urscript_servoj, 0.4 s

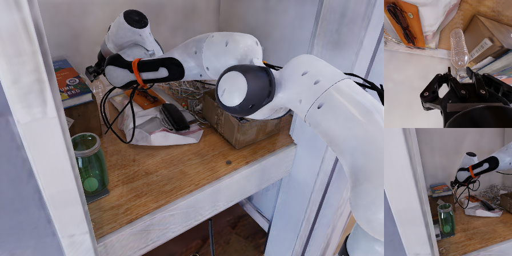R joints -3 75 28 -37 -32 150 5, 948 139 191, 65 15 -74, -22 98 0, 51. Camera -81 509 756, 64 -48 -60, -60 -80 0
servoj([-0.0573, 1.3130, 0.4965, -0.6506, -0.5640, 2.6243, 0.0821])
rq_move(106)

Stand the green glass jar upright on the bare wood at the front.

servoj([-0.0579, 1.2931, 0.4843, -0.6745, -0.5727, 2.6271, 0.1074])
rq_move(107)
